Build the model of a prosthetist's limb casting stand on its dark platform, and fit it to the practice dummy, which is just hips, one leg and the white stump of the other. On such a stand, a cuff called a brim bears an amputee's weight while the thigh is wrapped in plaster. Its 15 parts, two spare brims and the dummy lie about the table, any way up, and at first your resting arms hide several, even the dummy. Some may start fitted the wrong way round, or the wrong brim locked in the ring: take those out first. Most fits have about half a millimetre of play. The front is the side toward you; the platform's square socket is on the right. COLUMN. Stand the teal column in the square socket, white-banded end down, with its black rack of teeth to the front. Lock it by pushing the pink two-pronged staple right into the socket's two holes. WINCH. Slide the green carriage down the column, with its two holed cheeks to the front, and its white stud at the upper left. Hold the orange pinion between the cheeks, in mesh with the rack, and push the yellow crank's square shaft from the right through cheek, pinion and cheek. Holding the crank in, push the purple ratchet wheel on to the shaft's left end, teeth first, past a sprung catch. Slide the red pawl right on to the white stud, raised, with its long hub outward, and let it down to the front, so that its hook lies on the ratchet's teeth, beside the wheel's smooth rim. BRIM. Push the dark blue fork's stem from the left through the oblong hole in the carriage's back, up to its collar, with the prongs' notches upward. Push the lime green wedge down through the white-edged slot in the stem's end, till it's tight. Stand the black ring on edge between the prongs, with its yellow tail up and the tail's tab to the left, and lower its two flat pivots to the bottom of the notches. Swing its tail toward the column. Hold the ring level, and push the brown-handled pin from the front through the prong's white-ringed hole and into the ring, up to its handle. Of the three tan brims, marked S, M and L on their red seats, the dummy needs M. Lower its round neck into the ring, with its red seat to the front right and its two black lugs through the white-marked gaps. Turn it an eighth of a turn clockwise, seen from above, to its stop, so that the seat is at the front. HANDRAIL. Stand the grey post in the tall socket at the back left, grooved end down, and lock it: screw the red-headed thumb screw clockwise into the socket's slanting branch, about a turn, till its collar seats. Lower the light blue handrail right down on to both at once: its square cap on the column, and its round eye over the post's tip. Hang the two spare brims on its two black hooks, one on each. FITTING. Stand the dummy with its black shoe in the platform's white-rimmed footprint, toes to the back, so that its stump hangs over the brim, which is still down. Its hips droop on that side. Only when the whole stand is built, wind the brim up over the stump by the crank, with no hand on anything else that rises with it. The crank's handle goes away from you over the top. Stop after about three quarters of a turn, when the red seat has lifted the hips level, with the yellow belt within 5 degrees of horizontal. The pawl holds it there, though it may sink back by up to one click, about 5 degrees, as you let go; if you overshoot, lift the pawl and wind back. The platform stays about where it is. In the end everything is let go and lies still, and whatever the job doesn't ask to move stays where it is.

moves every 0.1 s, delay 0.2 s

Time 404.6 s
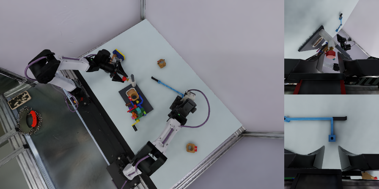C575 R563726295529579554586503449050 L475715339584550478554427541048

L500500501500500500460
L500500501500500500464
L500500500500500500468
L500500500500500500468
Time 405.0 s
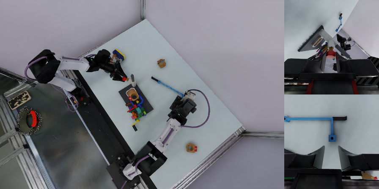C575 R563726295529579554586503449050 L475715339584550478554427541032

L500500500500500500468
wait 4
L500499500502499503490
L501498500503498505490
L501498500504496507490
L501497500505496509490
L501498501511501506490
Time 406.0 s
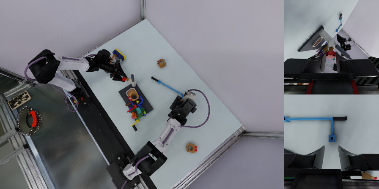C575 R563726295529579554586503449050 L475715339584551479555427541032

L501498501517507503490
L501498501530517498490
L502498501542526494490
L502498501550532492490
